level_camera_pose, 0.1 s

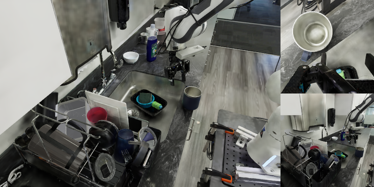R 192 554 763, 15 96 -24, -85 0 -53, 70. Camera 705, 0 63 77, 100 0 0
R548638441515596476415500447070

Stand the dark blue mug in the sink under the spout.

R553637438509597476407500463054
